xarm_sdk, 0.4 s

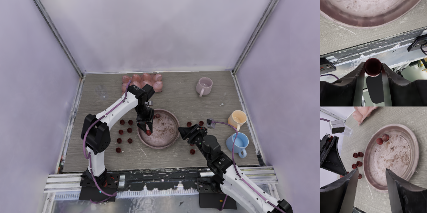R 241 -121 185, 86 45 -26, 12 -66 -74, 48. L 242 61 155, -24 -29 -93, 4 -96 29, 30. Camera -105 -13 1002, 50 2 -86, 5 -100 0
right.set_servo_cartesian([240.5, -121.5, 184.8, -109.2, -38.1, -50.1])
right.set_gripper_position(464)
left.set_servo_cartesian([241.8, 61.3, 155.2, 162.8, 13.9, -2.1])
left.set_gripper_position(283)

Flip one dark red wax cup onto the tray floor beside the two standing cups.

right.set_servo_cartesian([225.6, -80.6, 217.1, -101.8, -27.0, -54.6])
right.set_gripper_position(460)
left.set_servo_cartesian([257.6, 37.7, 195.2, 161.3, 22.6, 21.2])
left.set_gripper_position(225)
